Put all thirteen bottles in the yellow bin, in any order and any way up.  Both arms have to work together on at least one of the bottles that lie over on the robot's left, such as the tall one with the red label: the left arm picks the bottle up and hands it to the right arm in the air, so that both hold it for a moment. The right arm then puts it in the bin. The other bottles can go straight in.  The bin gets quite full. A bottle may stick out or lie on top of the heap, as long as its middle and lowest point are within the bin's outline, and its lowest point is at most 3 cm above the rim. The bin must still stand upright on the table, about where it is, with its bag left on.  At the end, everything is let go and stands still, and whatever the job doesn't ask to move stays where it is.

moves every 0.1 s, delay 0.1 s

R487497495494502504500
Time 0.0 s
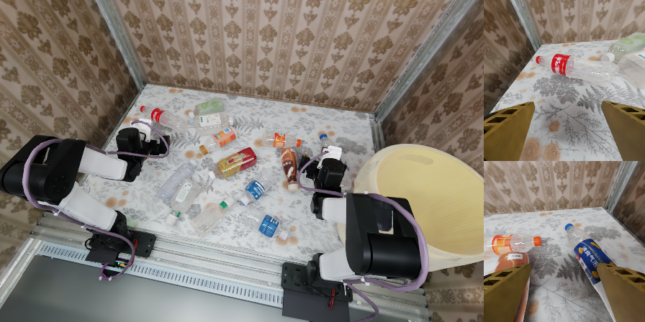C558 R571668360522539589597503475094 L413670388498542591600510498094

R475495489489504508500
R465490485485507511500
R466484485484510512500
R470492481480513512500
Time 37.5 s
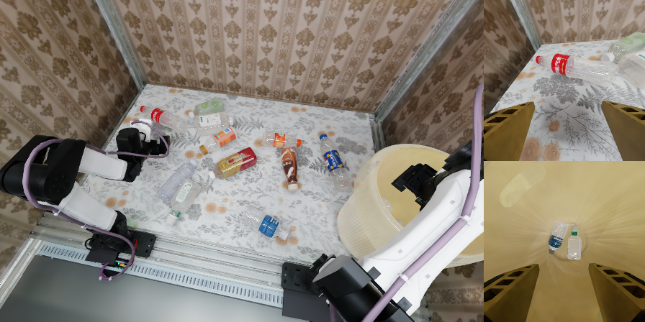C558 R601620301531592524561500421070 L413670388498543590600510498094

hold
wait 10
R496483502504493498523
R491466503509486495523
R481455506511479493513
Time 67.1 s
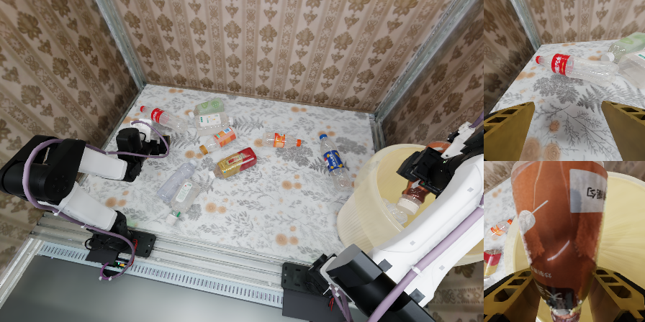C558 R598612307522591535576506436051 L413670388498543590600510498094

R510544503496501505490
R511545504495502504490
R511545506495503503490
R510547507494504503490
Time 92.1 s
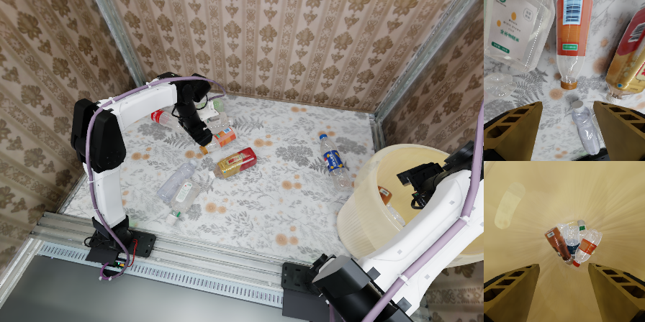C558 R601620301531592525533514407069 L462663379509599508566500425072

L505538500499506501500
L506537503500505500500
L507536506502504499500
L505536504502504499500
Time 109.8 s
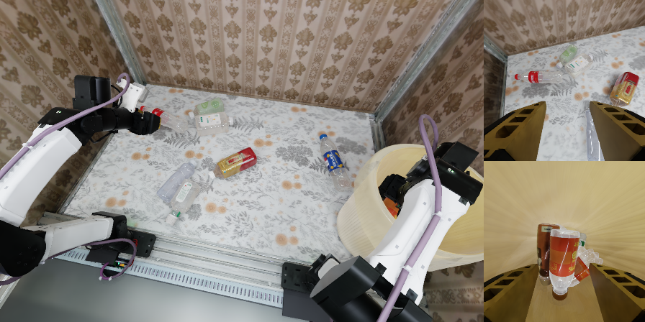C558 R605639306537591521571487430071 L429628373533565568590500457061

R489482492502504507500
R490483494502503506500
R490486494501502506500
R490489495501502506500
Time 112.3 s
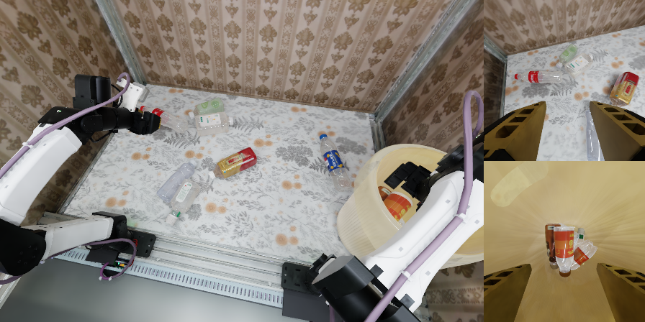C558 R603621303532591527564500423093 L429628373533566568590500457061

R466462515511496505500
R460477518508496505500
R457486519505496504500
R459488518505498501500
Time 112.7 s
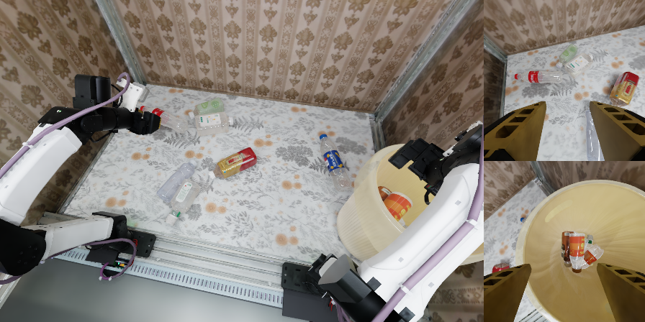C558 R595607309530587540567511427093 L429628373533566568590500457061

R461487516505500498500
R465489514504501496500
R468489512504503494500
R471490512505504493500
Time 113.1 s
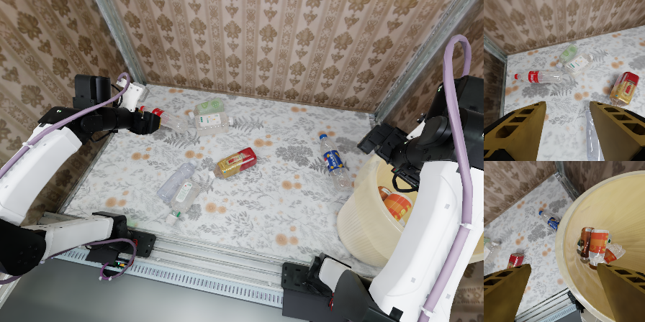C558 R579604318523586546574515435093 L429628373533566568590500457061

R473492513505505493500
R474497514504507494500
R475501516503508495500
R475506518502508495500
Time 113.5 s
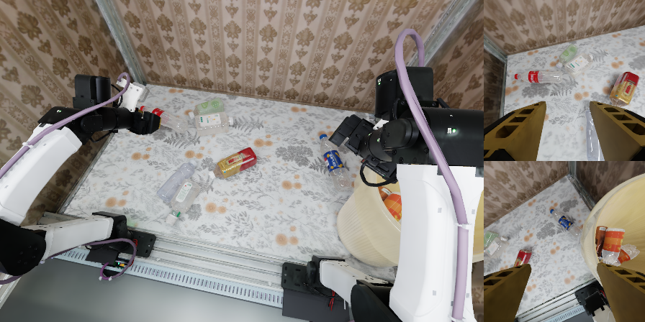C558 R565603323524584550578515439093 L429628373533566568590500457061

R476512517501509496500
R476516515501509497500
R477520515500509498500
R477525515498509498500
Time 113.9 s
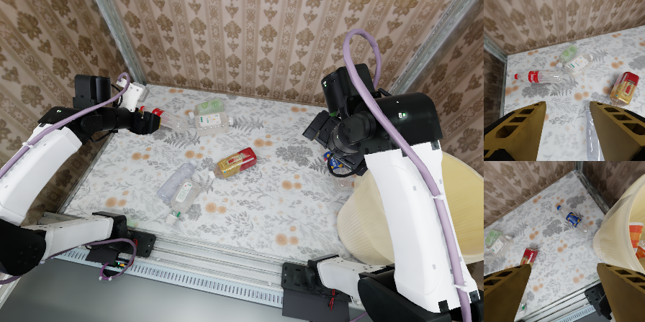C558 R553607328524584549576514437093 L429628373533566568590500457061

R475528517498508498500
R473529518498508499500
R472529518499507499500
R472529519499507500500
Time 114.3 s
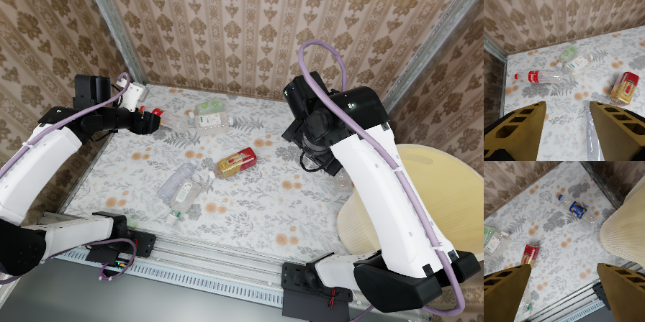C558 R543615331524587542573512433093 L429628373533566568590500457061

R472529518500507500500
R471530518499507500500
R469531518499506500500
R469532517499505500500
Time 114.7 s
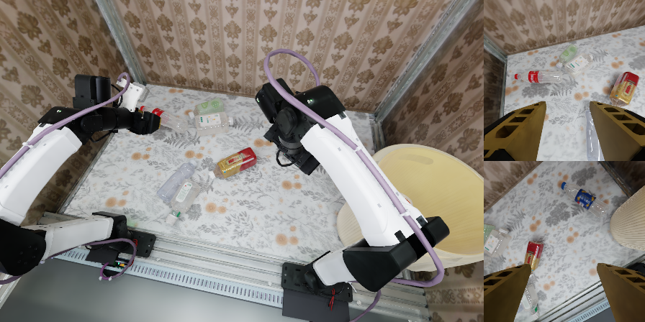C558 R533623336524589538570511429093 L429628373533566568590500457061

R468532516499505501500
R468532515499505502500
R467533514498504502500
R465533514498504502500
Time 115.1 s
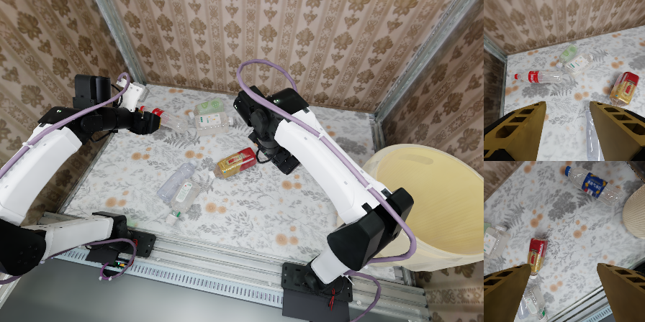C558 R524632340524591534566510426093 L429628373533566568590500457061

R464532514498504503500
R463529515499504504500
R463527516500504504500
R462527515500503504500
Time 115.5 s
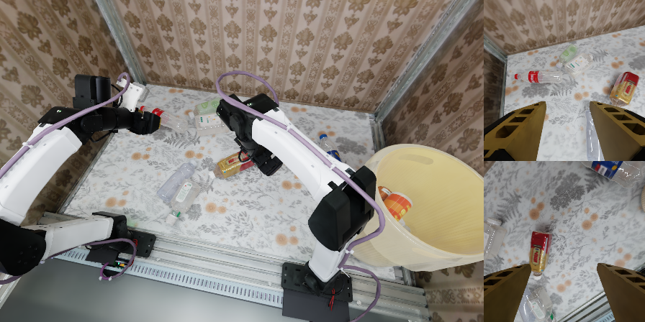C558 R513642345523593529563509422093 L429628373533566568590500457061

R462529514499503504500
R462530513498503504500
R463531513498503504500
R465529512499503504500
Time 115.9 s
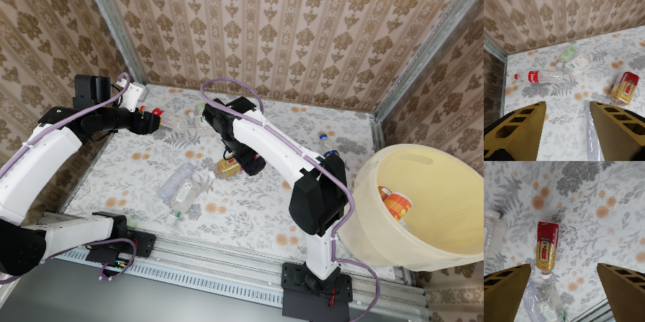C558 R502651349520595526559509420093 L429628373533566568590500457061

R474522507499502502500
R477519506500502502500
R480516505
R480517505500501501500
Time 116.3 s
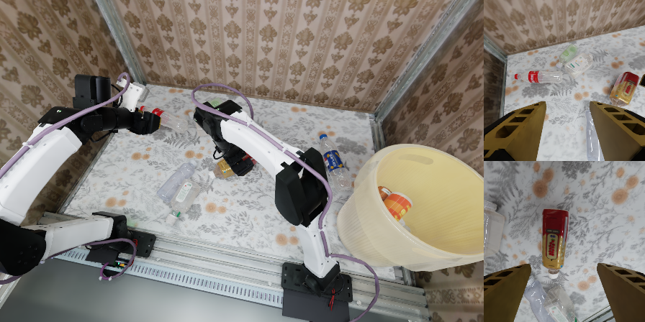C558 R495657352517596524556510418093 L429628373533566568590500457061

R482517503
R485516502499500500500
R488514501
R489512501
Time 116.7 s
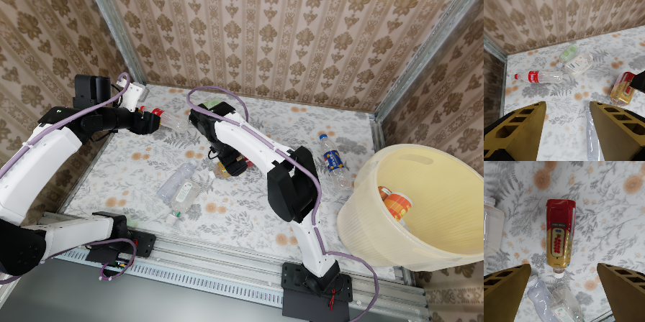C558 R490661354515596523555511417093 L429628373533566568590500457061

R489512501499499499500
R488513501
R489513500499499499500
R492512498
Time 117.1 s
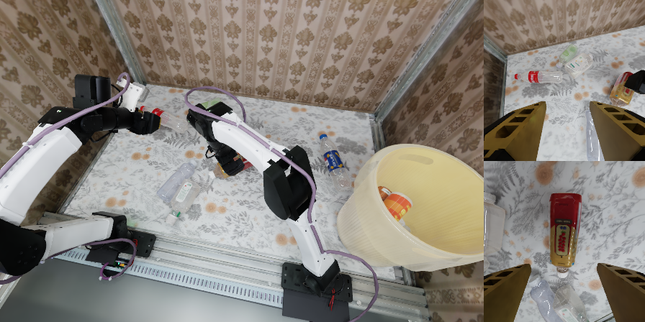C558 R488662355514596523554512417093 L429628373533566568590500457061

R495509497
R496508498
R496507498
R496507498
R497507498
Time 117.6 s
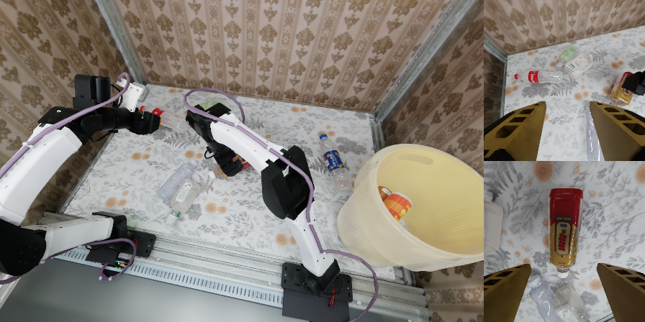C558 R487663355514597522554511416093 L429628373533566568590500457061

R498505499
R501502500
R502501501
R503501501
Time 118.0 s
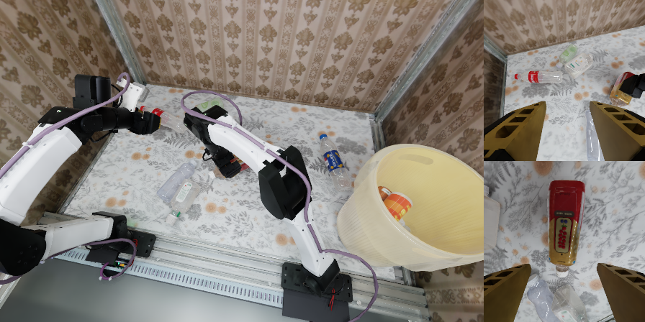C558 R485665354514597522555511417093 L429628373533566568590500457061

R503500501
R502501501
R502501501
R502501500
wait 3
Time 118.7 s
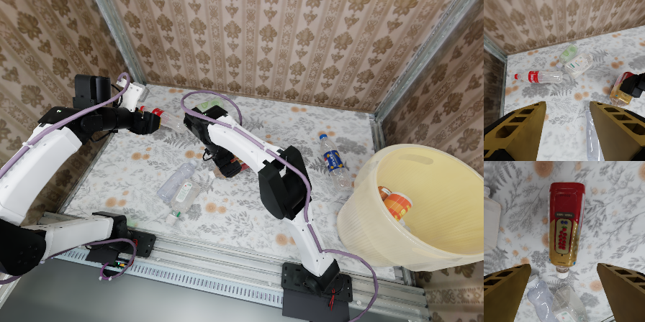C558 R486665355515596522555511417093 L429628373533566568590500457061

R502515502499502500500
R502530506499504500500
R503542508499505500500
R502549509499504500500
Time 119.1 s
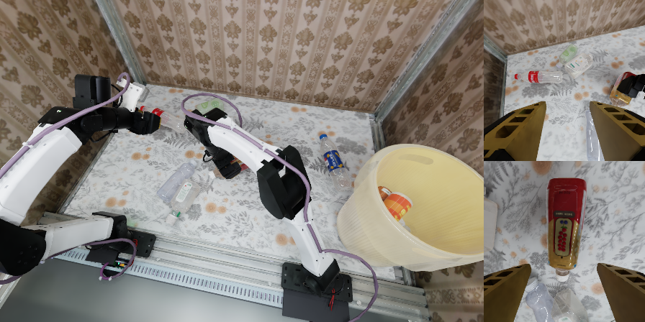C558 R486669355515596522554510416093 L429628373533566568590500457061

R503548511501503501500
R503538512502502502500
R502524511502502502500
R500513510502501502500
